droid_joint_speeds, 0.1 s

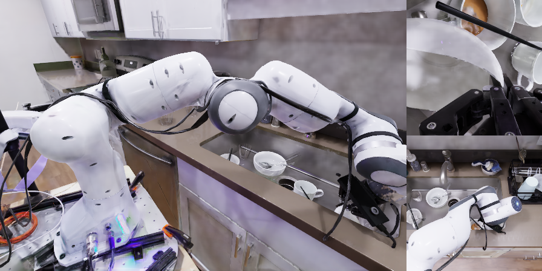R joints -32 69 -11 -53 38 110 -36, 642 -380 -68, 15 41 -90, 26 86 44, 7. Camera -31 -491 469, 53 72 -46, 80 -60 -1

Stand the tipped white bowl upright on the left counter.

[0.01, -0.03, -0.01, -0.05, 0.00, 0.04, 0.01, 1.00]
